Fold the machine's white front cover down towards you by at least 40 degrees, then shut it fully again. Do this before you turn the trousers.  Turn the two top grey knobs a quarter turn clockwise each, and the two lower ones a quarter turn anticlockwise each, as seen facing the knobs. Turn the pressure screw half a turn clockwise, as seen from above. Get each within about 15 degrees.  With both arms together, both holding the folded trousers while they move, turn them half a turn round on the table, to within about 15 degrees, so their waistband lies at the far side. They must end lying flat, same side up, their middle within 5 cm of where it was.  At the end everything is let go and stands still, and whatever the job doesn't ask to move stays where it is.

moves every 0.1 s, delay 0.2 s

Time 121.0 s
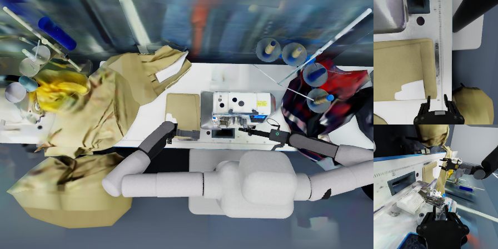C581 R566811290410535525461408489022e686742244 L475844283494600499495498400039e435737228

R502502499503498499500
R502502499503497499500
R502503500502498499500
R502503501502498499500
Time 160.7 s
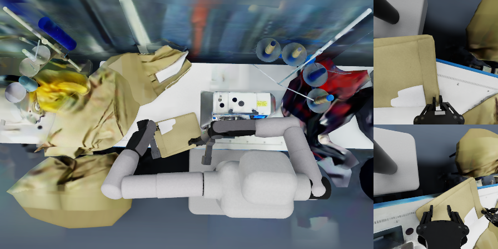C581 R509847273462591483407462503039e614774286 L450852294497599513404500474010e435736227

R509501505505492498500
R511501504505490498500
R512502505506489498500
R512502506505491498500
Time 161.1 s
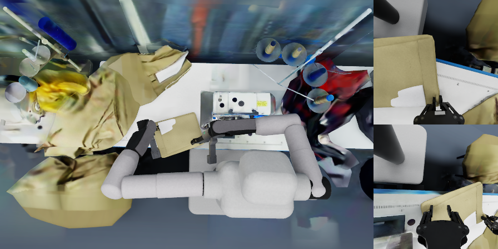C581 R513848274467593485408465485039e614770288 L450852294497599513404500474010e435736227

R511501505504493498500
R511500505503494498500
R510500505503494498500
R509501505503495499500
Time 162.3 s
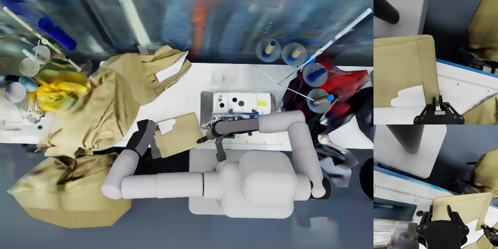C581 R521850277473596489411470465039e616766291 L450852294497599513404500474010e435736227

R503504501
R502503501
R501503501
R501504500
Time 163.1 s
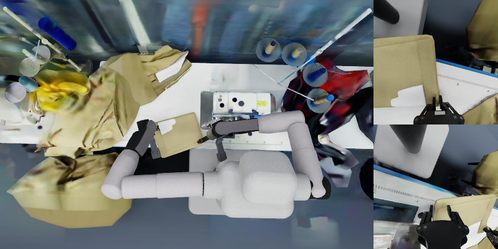C581 R522852278474596489411471464039e616767290 L450852294497599513404500474010e435736227

R499504500e501508496
R500504499e501508496
R500502498
R501502501
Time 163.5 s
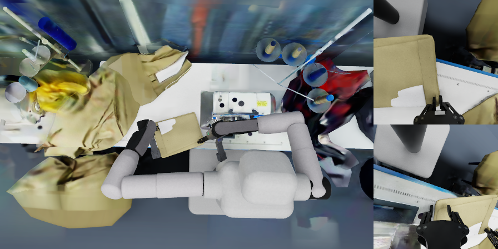C581 R521853277474596489412471463039e616768290 L450852294497599513404500474010e435736227

R500501502500499500462
R500501501500499500462
R500500501500500500474
R499500501500500501490
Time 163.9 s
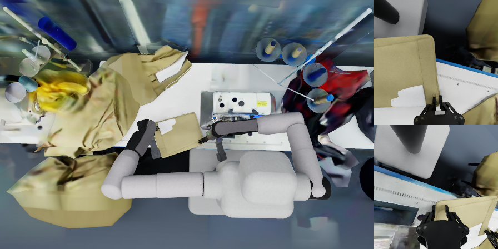C581 R522854277474596489412472463012e616769289 L450852294496599513403500474010e435736227

R499500500500500501490
R500500500500500500490
hold
hold
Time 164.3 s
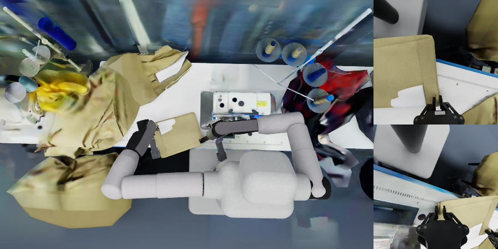C581 R522854278474596489412471463012e616769289 L450852294496599513404500474010e435736226

hold
hold
hold
hold
hold
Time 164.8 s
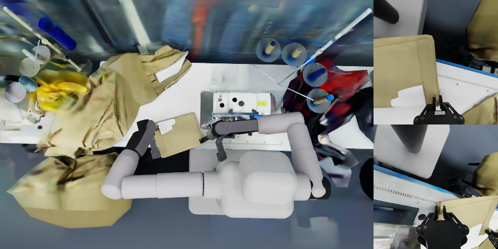C581 R522854278474596489412471463012e616769289 L450852294497599513404500474010e435736226

hold
hold
hold
hold
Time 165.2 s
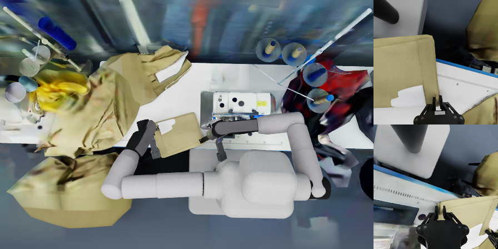C581 R522854278474596489412472463012e616769289 L450852294497599513404500474010e435736226

hold
hold
hold
hold
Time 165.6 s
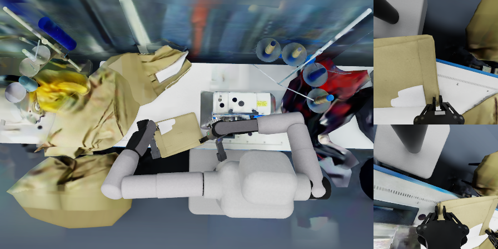C581 R522854278474596489412472463011e616769289 L450852294497599513404500474010e435736226

hold
hold
hold
hold
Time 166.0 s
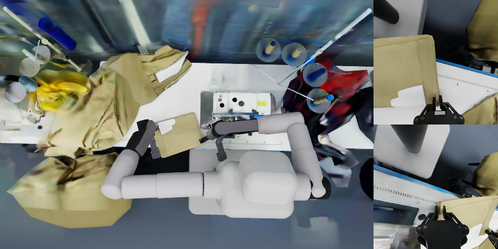C581 R522854278474596489412472463011e616769289 L450852294497599513404500474010e435736227

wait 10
R499499498499502500490 L500500503500502500492
R498499495498505500490 L501501506500504500492
R495498492497508501490 L502500511500508501492
R494498490495509501490 L502499514500510501492
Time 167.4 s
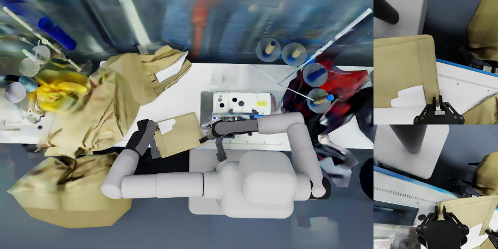C581 R521853277474596489410471466011e616769289 L450852295497599513403500476010e435737228

R497499493497506500490 L502499511500507500492
R497499494497507500490 L502500511500507500492
R495499491496510501490 L503499514501509500492
R494499491496509501490 L503499514501509500492
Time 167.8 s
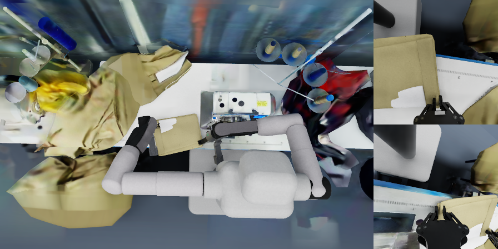C581 R520853273472595487408469477011e616772288 L451853299498599513401500488010e435737232

R494499491495509501490 L504499513500509500492
R493499491495510502490 L504499514500510500492
R494499492496509502490 L505499513500509500492
R493499492496509502490 L505500513500509500492
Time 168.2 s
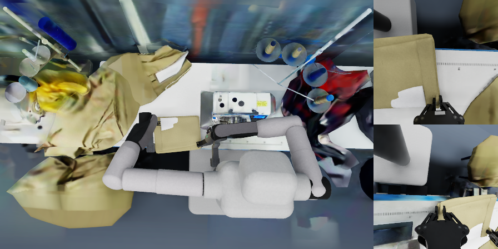C581 R517852270468594485406467492011e616775286 L452852305500599513400500502010e436738236

R491499491495510502490e500505497 L506499514500510501492
R492499492496509502490e500504497 L505499513500509501492
R492499493497509502490 L506499513501509500492
R490499491496510502490 L507499513501510500492
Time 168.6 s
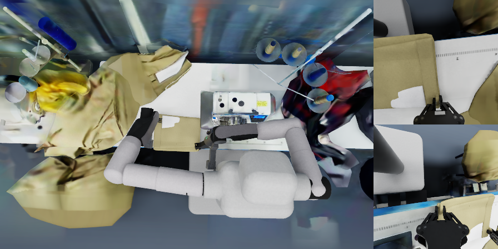C581 R514852267464592484407465507011e617778284 L455852309501599513401499515010e436739241

R491499492496509502490 L506499511500509500492
R490498493496509503490 L507500511500509500492
R489498493496510504490 L507500511500509500492
R490498493496509503490 L507500510500509500492
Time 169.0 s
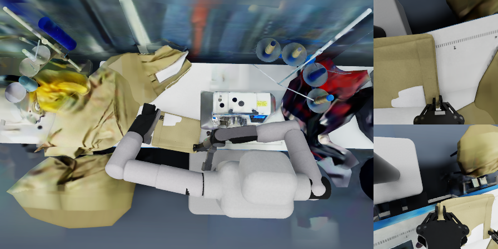C581 R510851263460590484410463522011e616781282 L457852314503599513404500528010e437739245

R491499494496508503490 L507500510500508500492
R490498495497508503490 L507500509500508500492
R491499496497508503490 L507499509500508500492
R492498496498506502490 L505499508501506500492
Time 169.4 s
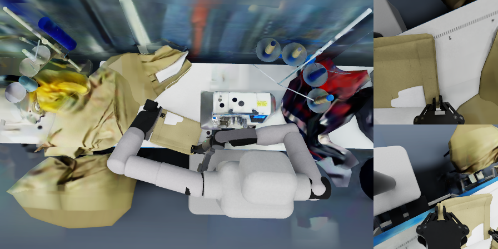C581 R507851261454588485414462535011e616784279 L460852318505599512408500540010e438740250

R493498497498506502490 L505500507501505501492
R492498497499505503490 L504500506501505501492
R493499498499505503490 L505500505500506500492
R494499498499504502490 L505500505500505500492
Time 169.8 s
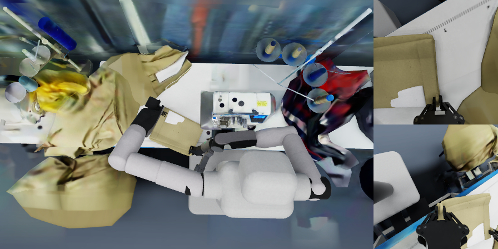C581 R504851260451586487419460543011e616787276 L463852320505599512412499547010e440740253

R494499499499504502490 L504499505500504500492
R494498499499504502490e500508491 L503499505501504500492
R496498500e500507492 L501500504
R496499499499502501490 L502500503500502500492
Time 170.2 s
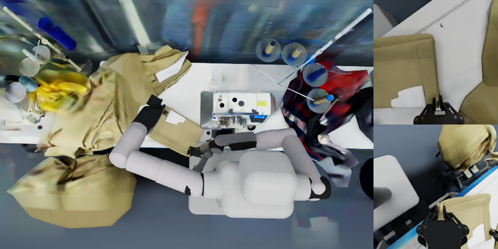C581 R502851259448585488423459549011e616789274 L464852322507599512415499553010e440740255

R496499499499502501490 L503500503500502500492
R496499500500503501490 L503499504501503500492
R496499500500503502490 L502499503
R496499500 L502500503500502500492
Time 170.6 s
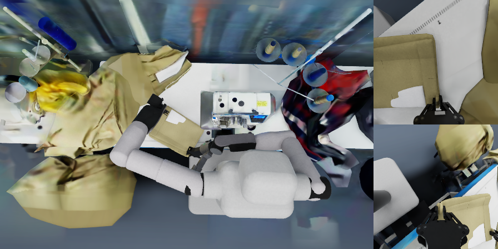C581 R501851259447584489425460552011e616791272 L466852322507599512417499556010e441740256

R496499500500502501490 L502500503500503500492
R496499501500503501490 L503499503501503500492
R496498500500503502490 L502499503501503500492
R497499500 L502500503
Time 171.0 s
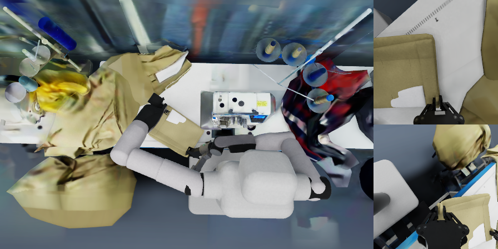C581 R500850258446584490427459555012e616792271 L466852323508599512419499558010e441740257

R497499500500502501490 L502500502500502500492
R497499501500502501490 L502500503
R496499501500502502490 L502499503500502500492
R496499501500502502490 L502499503500503500492
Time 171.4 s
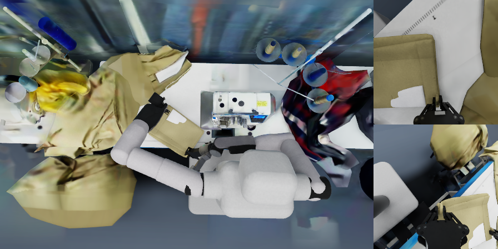C581 R499850258445583491429459557012e616793270 L467852324508599511420500560010e442740258

R497499501 L502500503
L501500502
hold
hold
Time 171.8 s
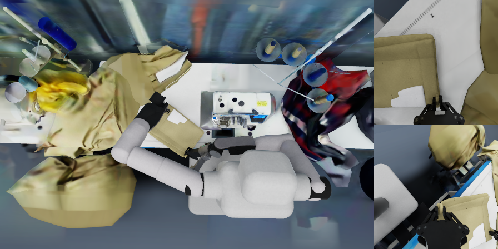C581 R498850258444582491431458559012e615794269 L468852324508599511422500562010e442740259

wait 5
R500500500500500500529
R500500500500500500529
R501501500500501499522
R503503499499500499505 L498500500
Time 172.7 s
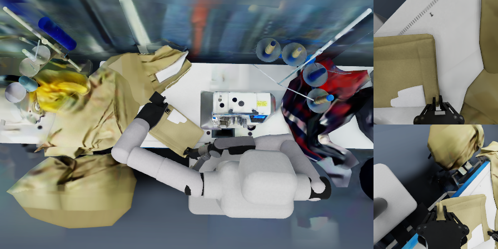C581 R497849258442581492431457558034e615794269 L469852324509599511422500563010e442740259

R503503498 L498500500
R503503499 L498500500
R503503500 L498500500
R502496500
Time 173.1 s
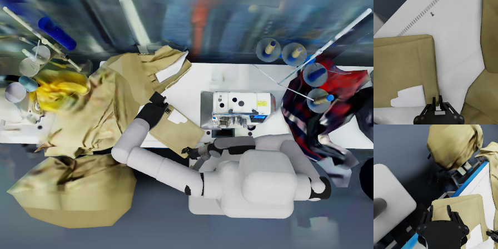C581 R497849258442581492431457558038e615794269 L469852324509599511422500563010e442740259

R501490500
R503489505499501499500
R506493510498502498500
R508495514497502498500
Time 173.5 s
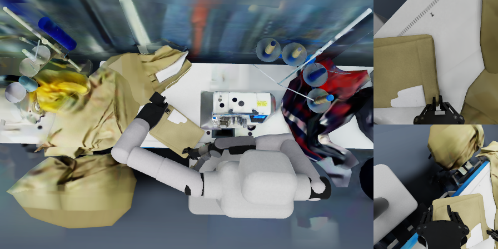C581 R498847258444582491431459559038e616793270 L468852324509599511422500563010e442740259

R509496514497502498500
R506497511
R507499510498502498500
R508500510497502498500
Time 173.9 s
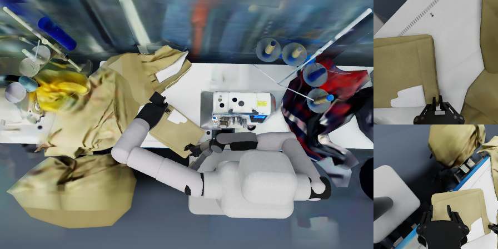C581 R501846262446583489431463563038e617792271 L468852324509599511422500563010e442740259

R508501514497502498500
R508502513497501498500
R507501512498502498500
R507501510498502498500
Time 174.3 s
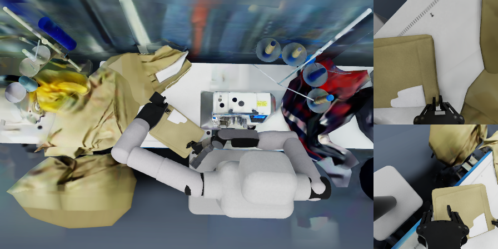C581 R504846266448585486431469566038e619791272 L468852324508599511422500563010e442740259

R506500509
R505500509499501499500
R505500508499501498500
R504500506
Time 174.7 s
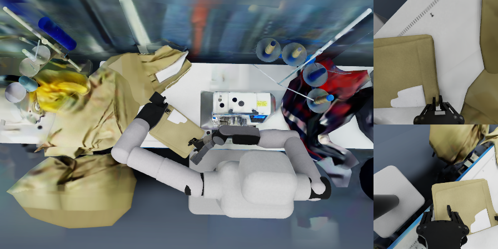C581 R507847269450585485432472568038e620790273 L468852324508599511422500563010e442740259

R502502505499501500500
R501504503
R501505503
R500504502
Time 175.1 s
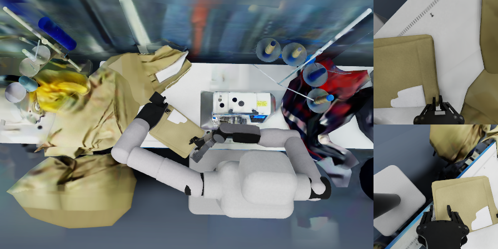C581 R508848270451586485432474569038e620790273 L468852324508599511422500563010e442740259

R501504502
R501504501
R501504501500500499500
R501503501
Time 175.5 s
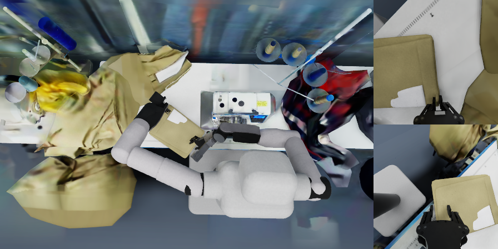C581 R508849271451586485432474569038e621790273 L468852324508599511422500563010e442740259

R500502501
R499502501
R499503500
R498503499
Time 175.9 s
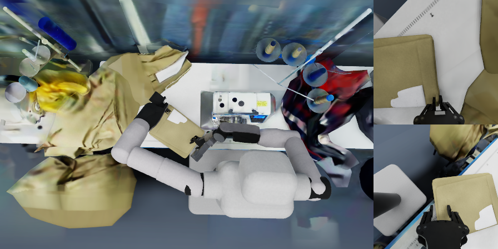C581 R509851271452586484432475569038e620790273 L468852324508599511422500563010e442740259

R498502499
R498502500
R498502500
R499502500
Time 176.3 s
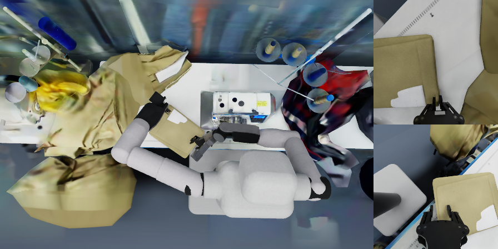C581 R509852271452586484432475569038e620790273 L468852324508599511422500563010e442740259

R498501499
R498501500
R499500500500500501462
R499500500500500501462
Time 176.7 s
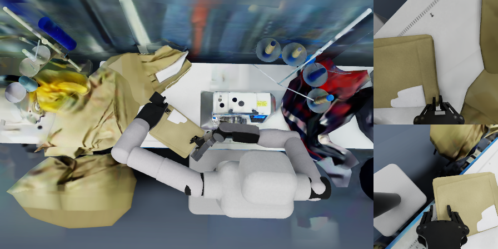C581 R509853271452586484432475569038e620791273 L468852324508599511422500563010e442740259

R499500500500500501475e500497503
R499499501500500500491e500496504
R500499502500500500491
R499499501500500500491
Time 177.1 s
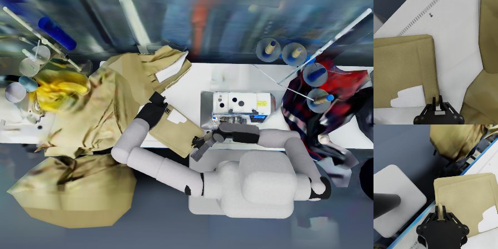C581 R509853271452586484432475569011e620790273 L468852325508599511422499563010e442739259

hold
hold
hold
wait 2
R499499501499503500491 L504500503500502500492
